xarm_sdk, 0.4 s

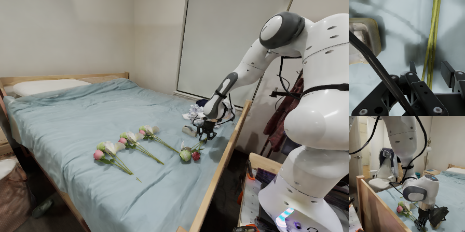R 413 -289 22, 7 7 -99, -100 -3 -8, 42. Camera 192 477 537, 48 -77 -42, -82 -57 10
arm.set_servo_cartesian([412.9, -288.8, 22.1, -175.6, 4.0, -87.8])
arm.set_gripper_position(402)

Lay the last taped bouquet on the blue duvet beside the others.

arm.set_servo_cartesian([421.4, -296.0, 23.4, -175.0, 3.7, -87.0])
arm.set_gripper_position(433)
